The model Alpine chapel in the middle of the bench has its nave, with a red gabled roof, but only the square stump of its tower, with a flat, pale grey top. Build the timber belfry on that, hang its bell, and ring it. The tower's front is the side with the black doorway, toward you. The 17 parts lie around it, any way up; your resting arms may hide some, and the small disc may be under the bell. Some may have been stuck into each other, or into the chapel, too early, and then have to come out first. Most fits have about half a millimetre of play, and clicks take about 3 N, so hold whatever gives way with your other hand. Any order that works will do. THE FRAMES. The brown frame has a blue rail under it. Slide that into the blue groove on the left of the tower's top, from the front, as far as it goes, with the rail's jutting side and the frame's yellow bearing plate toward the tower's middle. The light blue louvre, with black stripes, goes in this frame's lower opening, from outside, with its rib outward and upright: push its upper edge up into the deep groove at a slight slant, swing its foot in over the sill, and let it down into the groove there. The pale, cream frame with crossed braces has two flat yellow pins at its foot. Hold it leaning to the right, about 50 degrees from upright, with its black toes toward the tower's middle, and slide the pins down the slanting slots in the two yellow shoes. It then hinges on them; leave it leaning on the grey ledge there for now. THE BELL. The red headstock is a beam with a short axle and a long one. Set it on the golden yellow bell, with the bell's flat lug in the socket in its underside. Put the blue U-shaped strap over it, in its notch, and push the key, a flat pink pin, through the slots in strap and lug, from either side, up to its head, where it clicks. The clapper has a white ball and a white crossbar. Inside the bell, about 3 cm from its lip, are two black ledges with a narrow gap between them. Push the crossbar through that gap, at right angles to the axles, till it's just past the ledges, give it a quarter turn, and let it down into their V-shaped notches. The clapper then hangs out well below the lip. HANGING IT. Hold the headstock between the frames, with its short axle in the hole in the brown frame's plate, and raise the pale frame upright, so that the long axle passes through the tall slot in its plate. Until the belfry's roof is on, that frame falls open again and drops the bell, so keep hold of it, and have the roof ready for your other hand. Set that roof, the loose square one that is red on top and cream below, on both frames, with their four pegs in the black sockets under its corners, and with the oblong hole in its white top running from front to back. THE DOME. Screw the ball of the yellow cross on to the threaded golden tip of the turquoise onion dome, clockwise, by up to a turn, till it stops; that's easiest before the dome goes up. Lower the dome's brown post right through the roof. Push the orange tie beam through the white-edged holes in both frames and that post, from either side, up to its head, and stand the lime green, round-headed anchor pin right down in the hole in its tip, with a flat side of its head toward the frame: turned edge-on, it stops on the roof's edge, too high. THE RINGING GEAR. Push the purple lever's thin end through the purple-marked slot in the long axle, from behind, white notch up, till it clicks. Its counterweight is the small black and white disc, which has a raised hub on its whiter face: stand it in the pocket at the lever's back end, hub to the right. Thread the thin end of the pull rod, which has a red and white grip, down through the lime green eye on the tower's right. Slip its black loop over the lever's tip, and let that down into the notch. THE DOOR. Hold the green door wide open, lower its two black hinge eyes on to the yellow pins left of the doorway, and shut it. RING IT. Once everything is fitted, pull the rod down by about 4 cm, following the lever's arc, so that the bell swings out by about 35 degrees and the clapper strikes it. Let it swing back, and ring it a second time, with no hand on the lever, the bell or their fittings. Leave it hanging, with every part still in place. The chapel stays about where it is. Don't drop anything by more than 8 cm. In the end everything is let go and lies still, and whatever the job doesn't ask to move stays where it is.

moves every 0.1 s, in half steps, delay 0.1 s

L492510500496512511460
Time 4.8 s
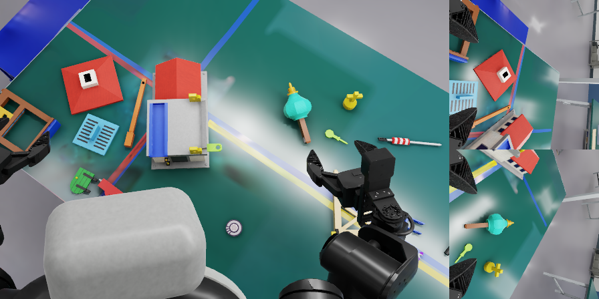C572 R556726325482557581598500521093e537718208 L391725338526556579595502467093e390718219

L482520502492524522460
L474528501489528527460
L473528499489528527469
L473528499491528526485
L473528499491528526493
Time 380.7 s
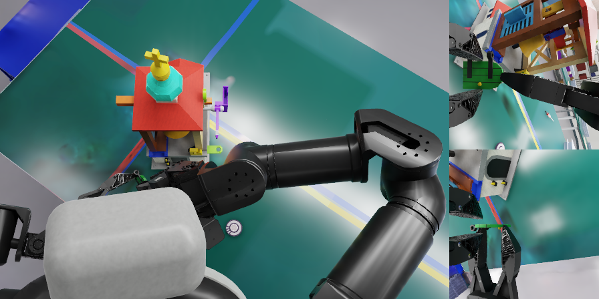C572 R452741307449583523424469443021e567662291 L450750307576532556551523417043e347666274

R494512501
R496512503
R495512503
R496510501
R498506498
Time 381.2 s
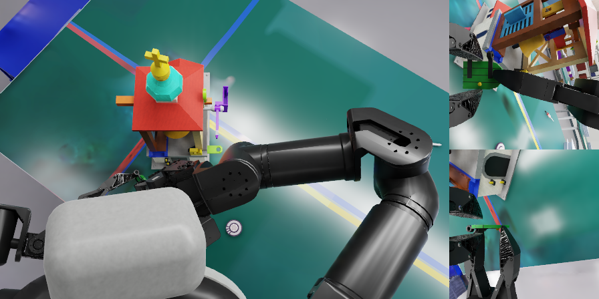C572 R451744308450583523423469443021e565663292 L450750307576532556551523417043e347666274

hold
hold
hold
R500500498500500500480
R500500500500500500480
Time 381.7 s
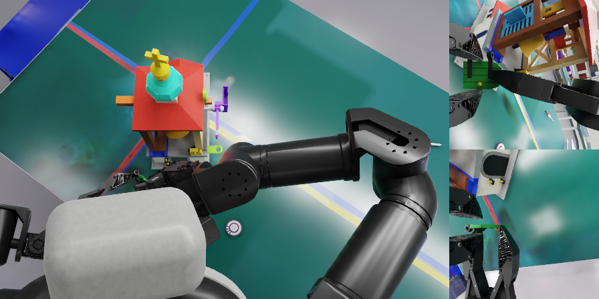C572 R451744307450583523423469444010e565663292 L450750307576532556551523417043e347666274

R500500498500500500486
hold
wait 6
L498500500500500500514
L498500500500500500512
L500500500500500500511
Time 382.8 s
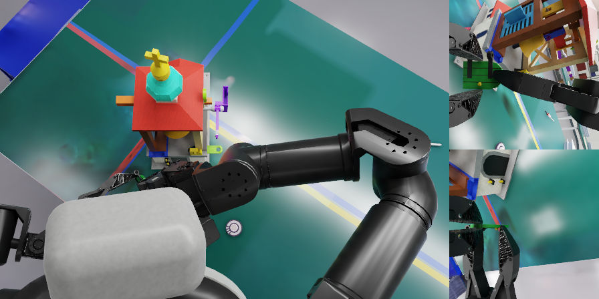C572 R451744307450583523423469444005e565663292 L450750307577532556551523417052e346666273

L498500500500500500505
hold
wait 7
R509510506496512493496 L483492485
R516522509494526483496 L463486471
R516526507493528483496 L443480473
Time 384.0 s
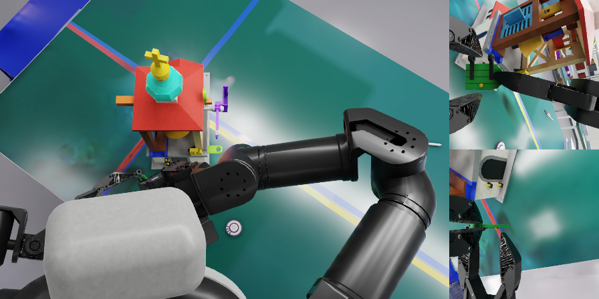C572 R453746309457587526417473452005e563664293 L446749305577531556550524417054e344664268

R513524504493524485496 L435474482
R514518507496520489496 L444476493
R509516504496518489496 L442476508
R513520505495520487496 L438470517
R511520504496518489496 L434470526
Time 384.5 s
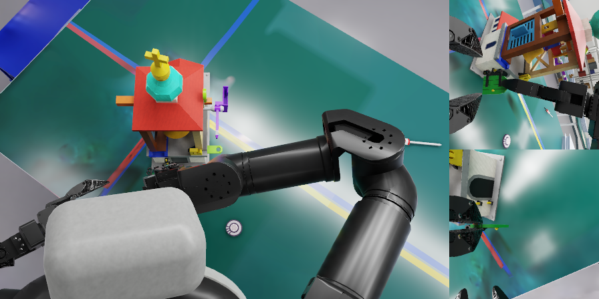C572 R456751310473592529406482470005e557669295 L432743301578532554549522416054e337658244

R513520505493520487496 L433470532504494499500
R514520507493522487496 L433470530
R510516508496520489496 L434476526
R510518510496518489496 L434474526
R509516516496518489496 L435474523
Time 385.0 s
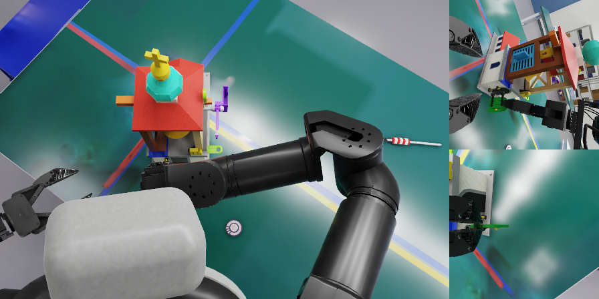C572 R460756312490596528401493489005e551672297 L415735308577531555551523417054e337655225

R510514518496518489496 L439476522
R504508511496512493496 L460486516
R502504512499506496496 L468490513
R503502514500504498496 L471488510
R503502514500504498496 L469488510
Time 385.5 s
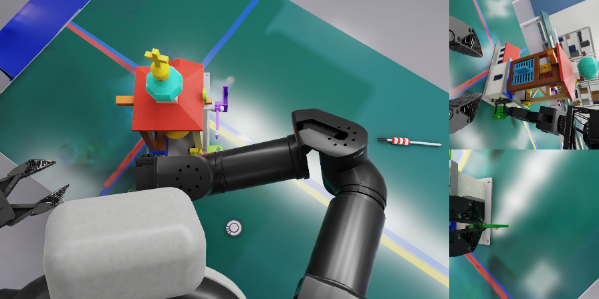C572 R461757315497596526400497496005e547674298 L407732311577531556551523417054e338654221

R500500512500504498496 L475490509
R502500510 L479492508
R502500510500502498496 L483494507
R502500508 L487494505
R500500508500502498496 L489496504
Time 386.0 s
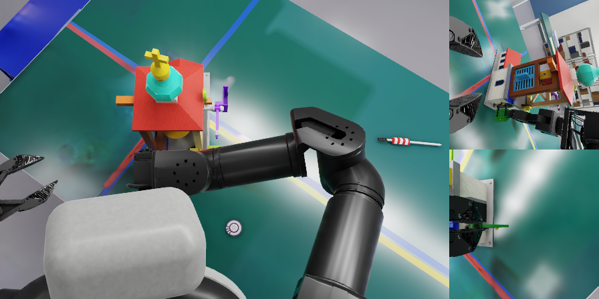C572 R461757317498597526400499498005e546673298 L402730312577531556551523417054e338653220

R502500508 L489496504
R502500508 L489496504
R502500508500502500496 L489496504
R501500506 L493498504
hold
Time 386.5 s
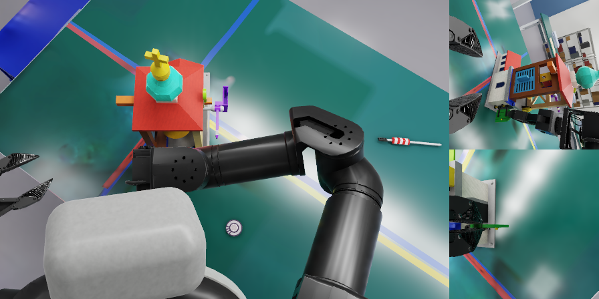C572 R461758318499597525400499499005e545673298 L400729313577531556551523417054e338653220

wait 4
R500502502
R500504502
hold
hold
hold
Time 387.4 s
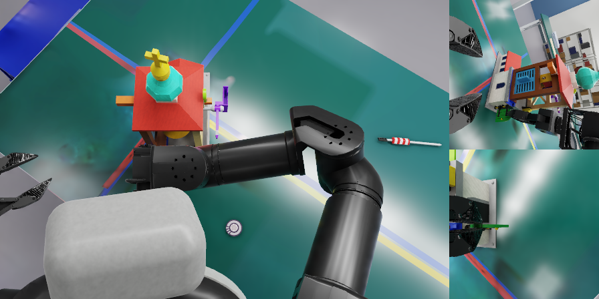C572 R461758319499597526400499500005e545673298 L400729313577531556551523417054e338653220

hold
R500504498
R500504498
R500504498
R500504500
R500506500
R500506500
R500506498
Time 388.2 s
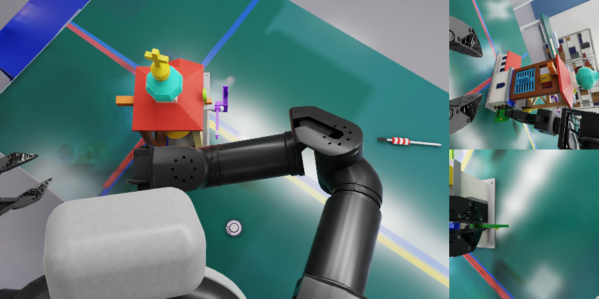C572 R461759319499597526400499500005e545674298 L400729313577531556551523417054e338653220

R500506500
R500510500
R500512500
R500510498
R500506498
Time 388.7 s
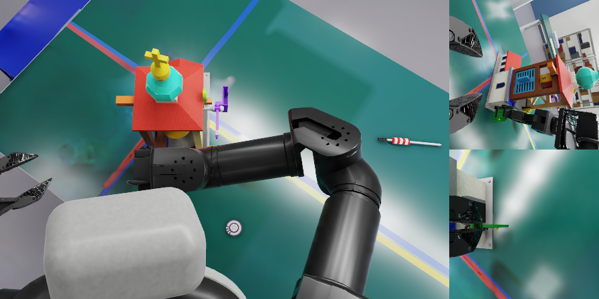C572 R461761319499597526400499500005e545675298 L400729313577531556551523417054e338653220

R500504500
Re501512496
Re501512496
hold
hold
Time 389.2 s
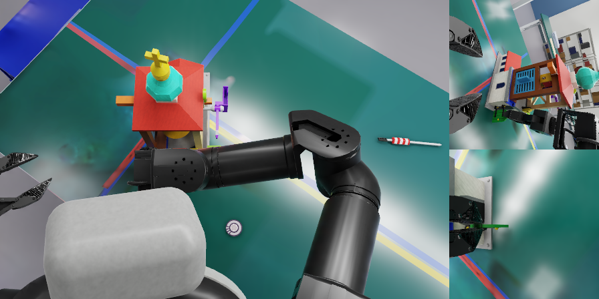C572 R461762319499597526400499500005e545676297 L400729313577531556551523417054e338653220

hold
R500500500498500498522
R502500500498500498522
R500500500500500500519
R502500500500500500508
hold
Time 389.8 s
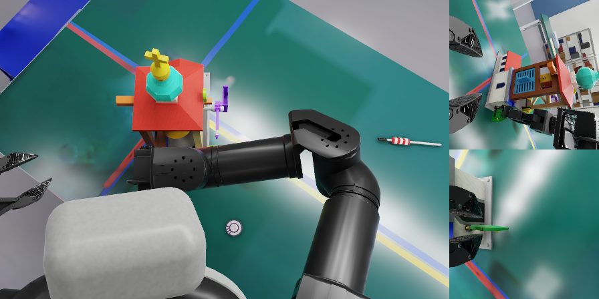C572 R461762319499597525400499500025e545676297 L400729313577531556551523417054e338653220

hold
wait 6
R499478494
R500454490
R474448491511490502474
R454456493521482504474
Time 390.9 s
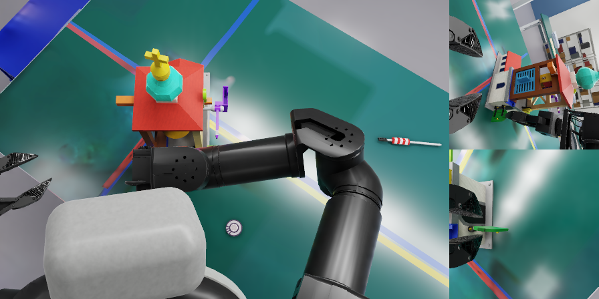C572 R461755317499596527400500498019e545675298 L400729313577531556551523417054e338653220

R449498488525476503482
R460530494523476504500
R480534492513484502500
R492532500508490500500
R493530506510492500500
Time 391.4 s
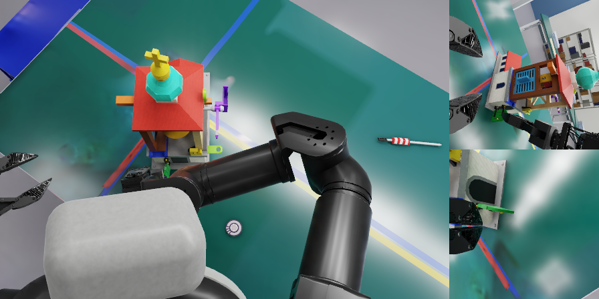C572 R452758317491590542402498482000e541676298 L400729313577531556551523417054e338653220

R496532503508492498500
R496526501506492501500
R498518502e502518491
R500516500e504520489
R498514502502498500500
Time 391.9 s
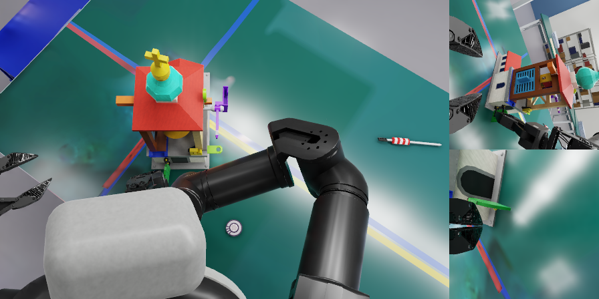C572 R451764317489588545403499477000e540679297 L400729313577531556551523417054e338653220

R499512504
R499514504504496501500
R498514502
R500514500
R500506502e502514491
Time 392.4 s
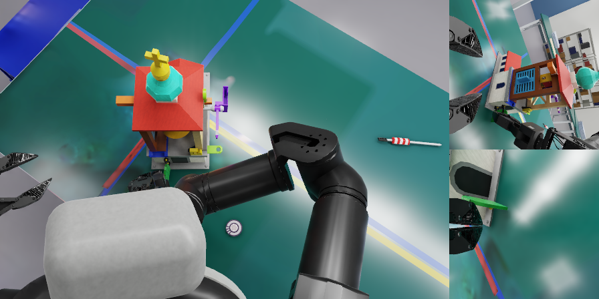C572 R451766317487587547403500474000e540681296 L400729313577531556551523417054e338653220

Re505512493
hold
hold
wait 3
R512500498
R524500495502498500500
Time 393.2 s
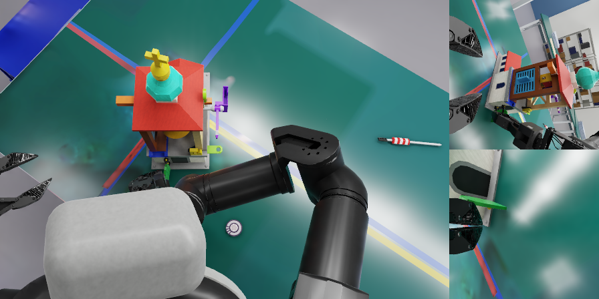C572 R452766318487587548403500475000e542682295 L400729313577531556551523417054e338653220

R531500492
R529498490
R531498494
R534498495
R533500503
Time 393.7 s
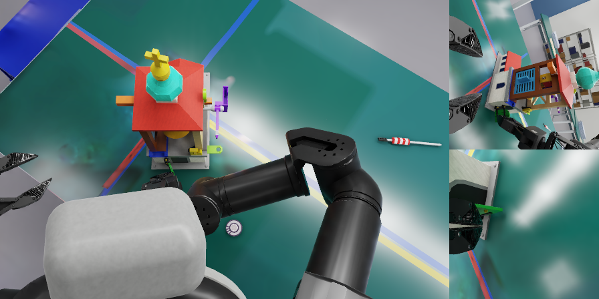C572 R460767317487587548403500474000e548681294 L400729313577531556551523417054e338653220

R530500508
R520498508
R514498509
R511498512
R515498513
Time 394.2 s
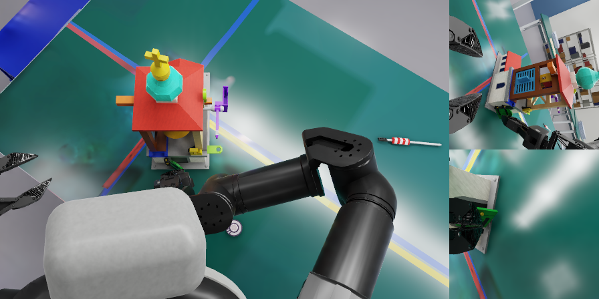C572 R465767319487587548403500474000e554679293 L400729313577531556551523417054e338653220

R510498510
R506500509
R504500509
R505500513
R505498513
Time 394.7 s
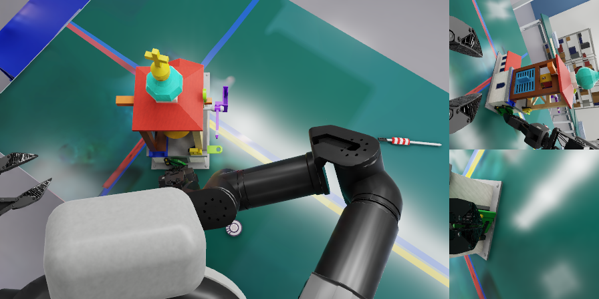C572 R467767321487587548404500474000e555677293 L400729313577531556551523417054e338653220

R505498513
R504498509
R501498506
hold
hold
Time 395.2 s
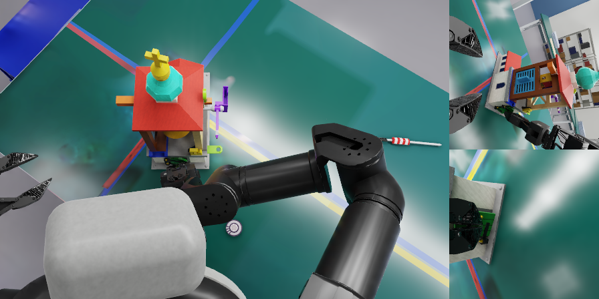C572 R468766323487587548404500474000e556676293 L400729313577531556551523417054e338653220

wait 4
R501500504
R500500510
R501500514
R500500508
R499498504
R499498504
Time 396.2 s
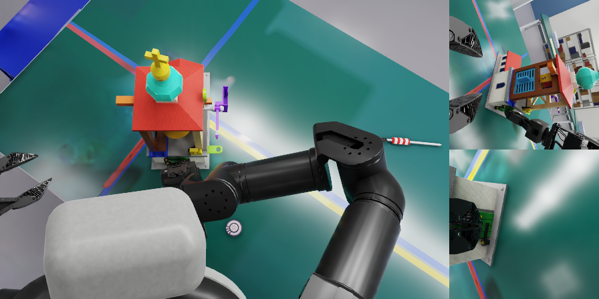C572 R468767325487587548404500474000e557675293 L400729313577531556551523417054e338653220

R499498504
R499498504
R500500500
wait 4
R502490489
R502480479
R519472462493498497540
R534468448487498496540
R534470458489498498540
R542476463487498498540
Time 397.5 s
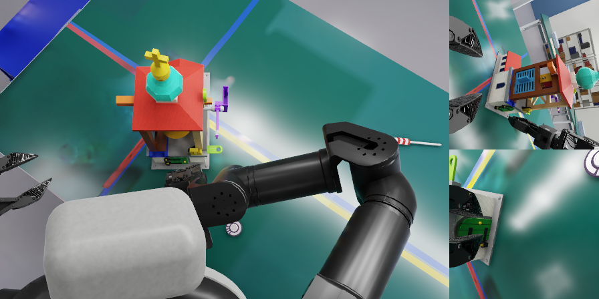C572 R473761317488589543404500473037e562672291 L400729313577531556551523417054e338653220

R556480462485498495531
R558480466485498495521
R556482464483498495509
R562482465483498495500
R561482467485498497500
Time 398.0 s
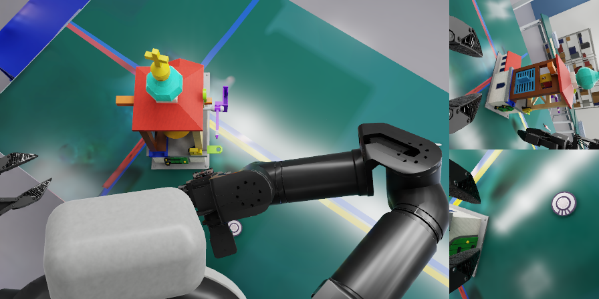C572 R490756308492596528404501472068e574663285 L400729313577531556551523417054e338653220

R560486463485498497500
R561492457483498495500
R558494456483498495500
R542506447483498495500
R526518436482498493500
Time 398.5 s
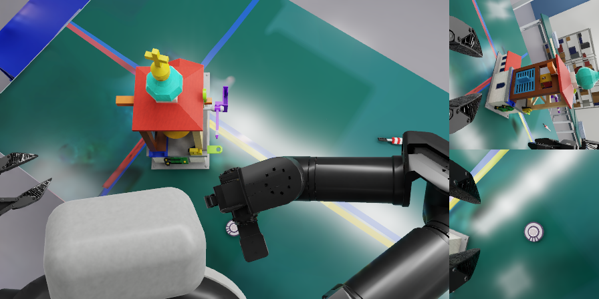C572 R502754300495599516404500471068e582658279 L400729313577531556551523417054e338653220

R519524433480498494500
R511516455487498496500
R502520469491500498500
R496526472491500498500
R494528469491498498500
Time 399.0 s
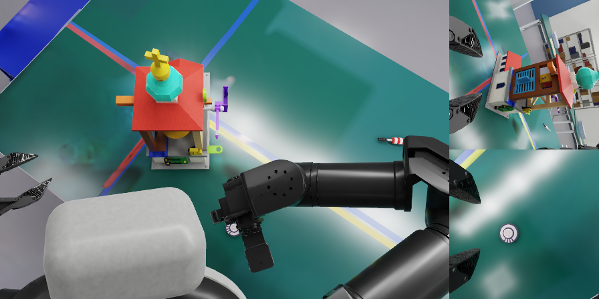C572 R504760290499600506405501470068e582660278 L400729313577531556551523417054e338653220

R495524475494498499500
R498520478494498499500
R498516480494500499500
R496514482
R496512482496500499500
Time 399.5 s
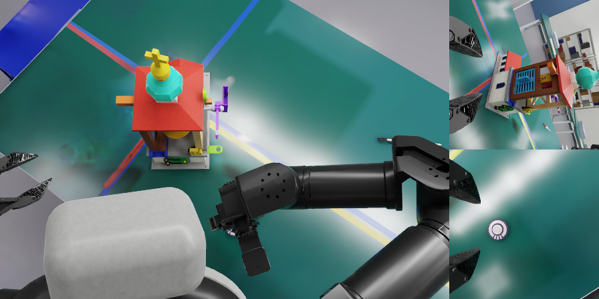C572 R503764287499600503405500470068e580662280 L400729313577531556551523417054e338653220

R497512484
R499512484496498499500
R501512484
R500506488
R500504490
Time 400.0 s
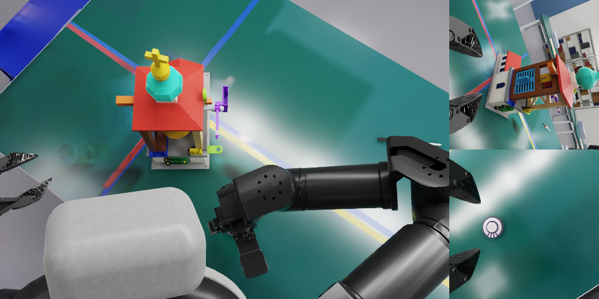C572 R503765285500600502405501469068e579664280 L400729313577531556551523417054e338653220

R498502492
R498502492
R500502492
R500502492
R499500494
hold
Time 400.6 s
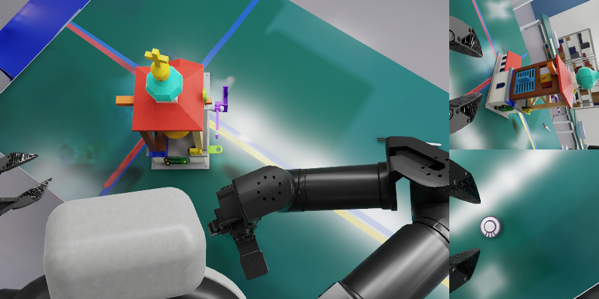C572 R503766285500600501405500469068e579664281 L400729313577531556551523417054e338653220

hold
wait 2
R500518500498502500500
R500530500
R502530500
R502524500498502500500
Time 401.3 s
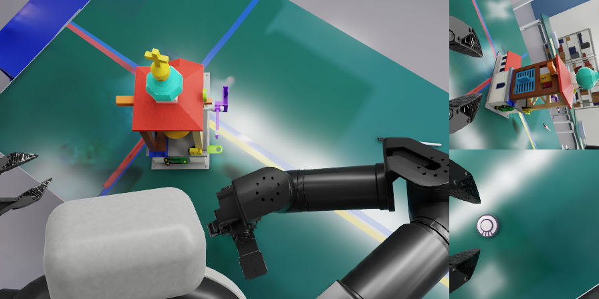C572 R503770284500600500405500470068e578666281 L400729313577531556551523417054e338653220

R502522500
R502520502
R500518500
R500516502
R500514502
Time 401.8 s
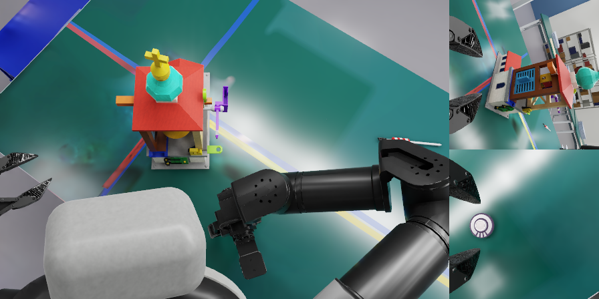C572 R503774284499600499405499470068e577668281 L400729313577531556551523417054e338653220

R500514500
R500514500
R500510500
R500504502
hold
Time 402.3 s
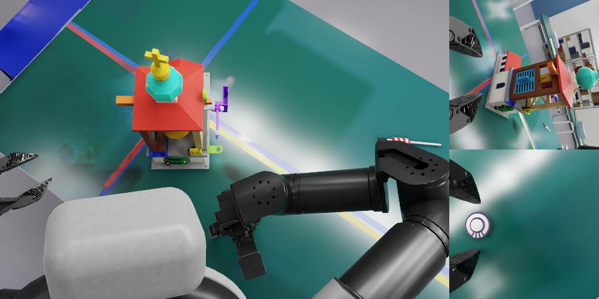C572 R503776284499600499405499470068e577669281 L400729313577531556551523417054e338653220

hold
hold
R500500502500500500460
R500500502500500500460
R500500502500500500460
R500500500500500500460
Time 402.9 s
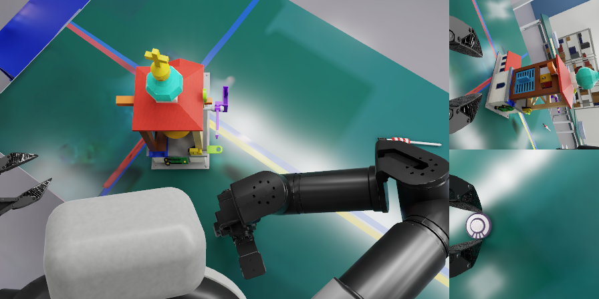C572 R503776284500600499405499470041e577669281 L400729313577531556551523417054e338653220

R500500500500500500460
R500500500498500500460
R500500500498500500460
hold
hold
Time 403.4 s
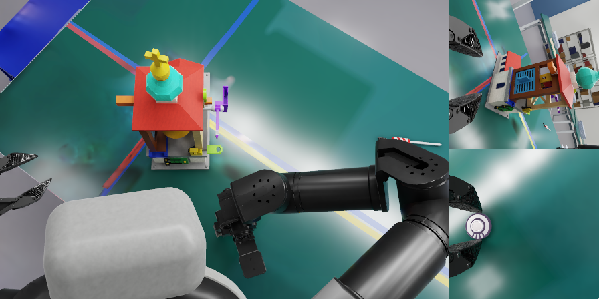C572 R503776284499600499404499470041e577668281 L400729313577531556551523417054e338653220

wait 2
R498470502496504503490
R499440504493508506490
R498430521488514511490
R500438529481522516490
R502446540479526517490
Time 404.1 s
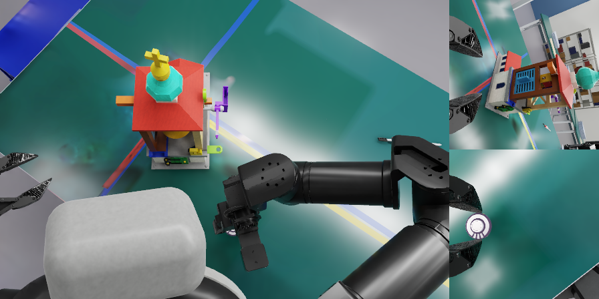C572 R502763285489598485402486483041e581662279 L400729313577531556551523417054e338653220

R503448544479526517490
R500448543479526517490
R502450542478528515490
R504450540478526515490
R504452540479526517490
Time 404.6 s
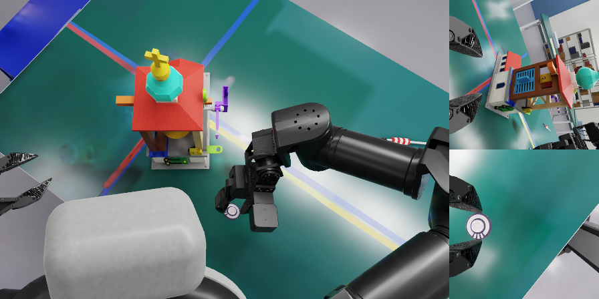C572 R501751292471591470404472507041e584657277 L400729313577531556551523417054e338653220

R502452540477526517490
R502452538476526515490
R504452540476526515490
R504452538477526517490
R504456538476526515490
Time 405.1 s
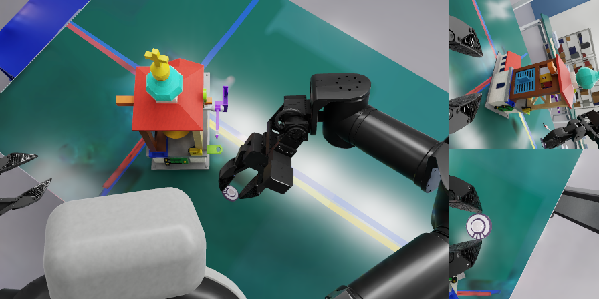C572 R500737303447575461416461539041e584657277 L400729313577531556551523417054e338653220

R503458534475524515490
R503460534475524515490
R503462534475524515490
R503462534475524515490
R501462536475524515490
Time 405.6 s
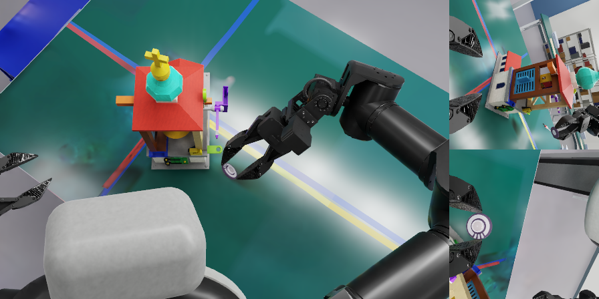C572 R499726311429558459432461562041e583658277 L400729313577531556551523417054e338653220

R502464538476524515490
R500468541475524515490
R500470543475524517490
R501472545475524517490
R499476547475524517490
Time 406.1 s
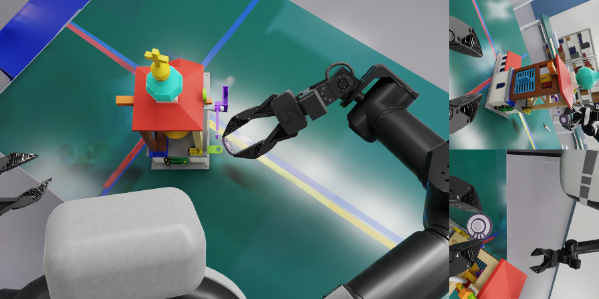C572 R499716323413537467455468583041e582662278 L400729313577531556551523417054e338653220

R498478549475524517490
R498484549475522515490
R500488551475522515490
R498492553475524517490
R499496555475524517490
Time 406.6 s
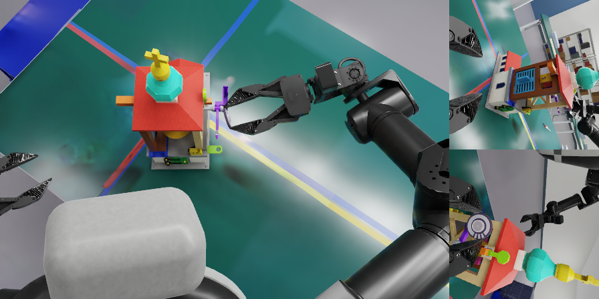C572 R498711339402514483481486597041e580667279 L400729313577531556551523417054e338653220

R498498551477522517490
R498498543480518514490
R498500533484514511490
R497504525487512509490
R498510519491510506490
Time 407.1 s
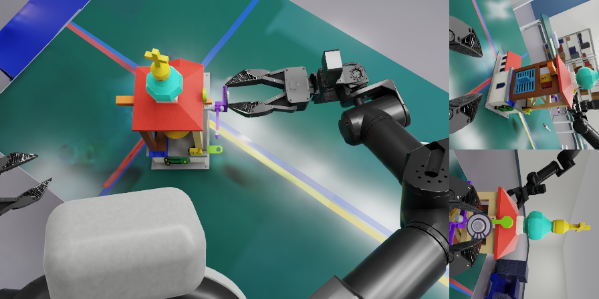C572 R498711348400503496496499600041e577671279 L400729313577531556551523417054e338653220

R499512515493506506490
R500508512493506506490
R500506508495504503490
R500506508495504503490
R500504510495504505490
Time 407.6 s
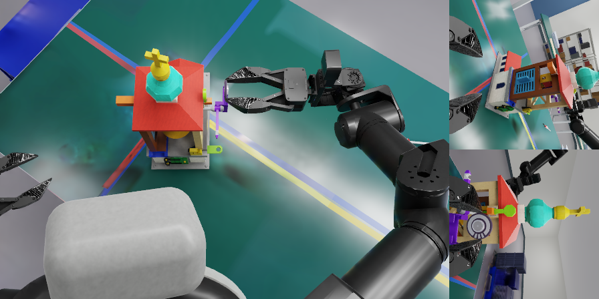C572 R498713352400498502502505600041e576674280 L400729313577531556551523417054e338653220

R500506508495504505490
R501504504
hold
hold
hold
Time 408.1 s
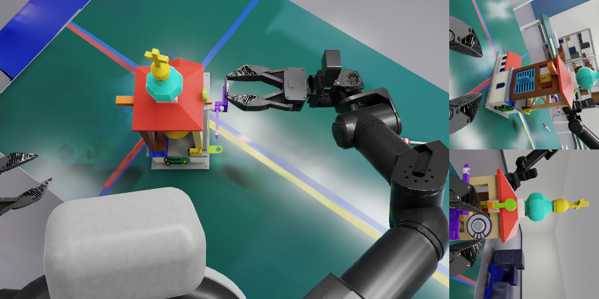C572 R498714353400497503503506600041e575676280 L400729313577531556551523417054e338653220

hold
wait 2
R500506500494500501490
R502510500491500504490
R502510498491500504490
R500510498
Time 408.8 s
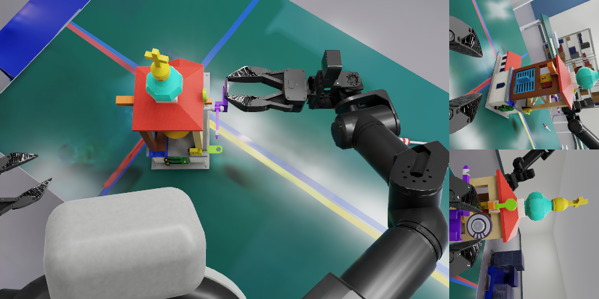C572 R498715353400495503503512599041e574677280 L400729313577531556551523417054e338653220

R500510498
R500510498
R500510500
R500510500
R500510500
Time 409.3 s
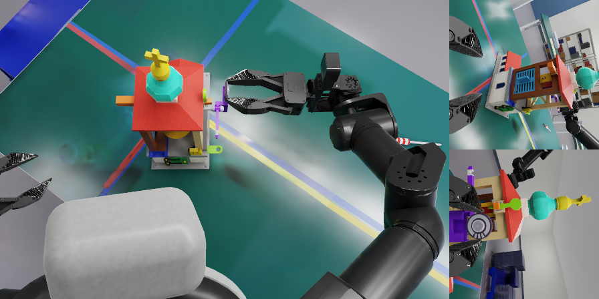C572 R498718352400495503503512599041e573678280 L400729313577531556551523417054e338653220

R500510498
R500510498
R500510498
R500506500
hold
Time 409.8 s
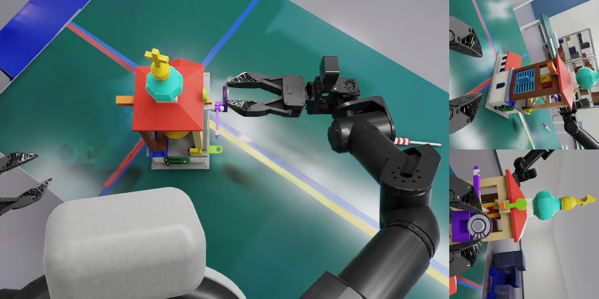C572 R498720352400495503503512599041e572680280 L400729313577531556551523417054e338653220

hold
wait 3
R500500500502500500514
R500500500502500500514
R500500500500498500512
R500500500500498500506
